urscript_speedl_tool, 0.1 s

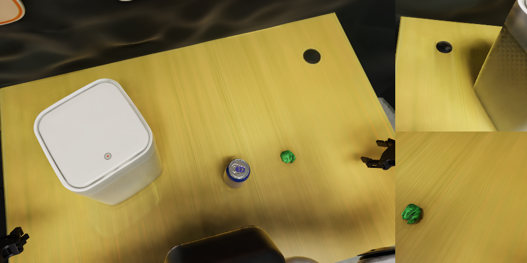R 487 867 251, -36 84 41, 73 -2 69, 64. L -381 723 32, 10 78 62, 96 -24 14, 0. Camera 977, 0 94 34, 100 0 0

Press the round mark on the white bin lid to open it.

speedl(in_tool([0.000, 0.000, 0.000, 0.00, 0.00, 0.00]), a=5) # right
rq_move(0) # right
speedl(in_tool([0.132, 0.151, -0.135, 0.05, -0.38, -0.38]), a=5) # left
rq_move(255) # left
